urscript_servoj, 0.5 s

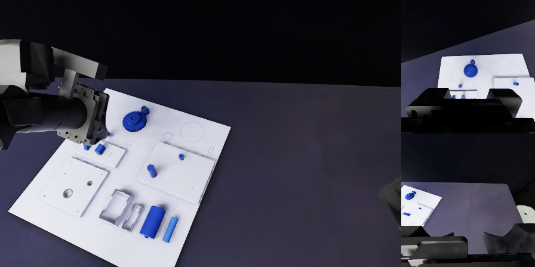R joints 1 72 72 -43 0 0, 332 -245 233, 74 2 -68, 2 -100 0, 73. L joints 2 115 93 -32 11 20, 489 256 100, 58 -16 -80, -34 -94 -6, 26. Camera 225 9 538, 53 5 -85, 5 -100 -3
servoj([0.0179, 1.2567, 1.2583, -0.7455, -0.0017, -0.0066]) # right
rq_move(2) # right
servoj([0.0420, 2.0065, 1.6195, -0.5650, 0.1841, 0.3490]) # left
rq_move(164) # left

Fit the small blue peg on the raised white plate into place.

servoj([-0.2819, 2.1287, 1.8724, -0.8231, 0.0293, 0.0554]) # left
rq_move(166) # left
